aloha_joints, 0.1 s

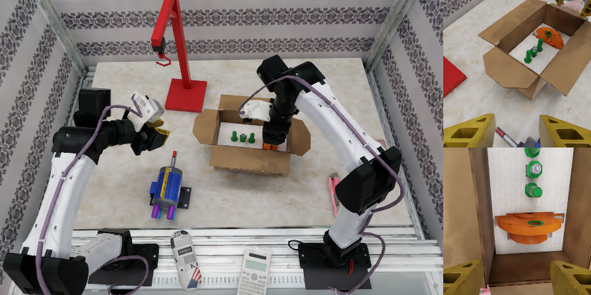R joints 29 102 106 -85 -3 -52, 300 -122 220, 12 12 -99, 98 -15 10, 50. L joints -3 63 69 -53 41 35, 262 165 289, 44 -70 -56, -85 -53 0, 31. Camera -169 3 956, 49 2 -87, 0 -100 -2
[-0.059, 1.106, 1.197, -0.918, 0.724, 0.617, 0.33, 0.514, 1.773, 1.852, -1.482, -0.058, -0.904, 0.54]

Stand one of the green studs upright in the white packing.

[-0.059, 1.106, 1.197, -0.918, 0.724, 0.617, 0.33, 0.569, 1.897, 1.933, -1.401, -0.061, -0.864, 0.54]
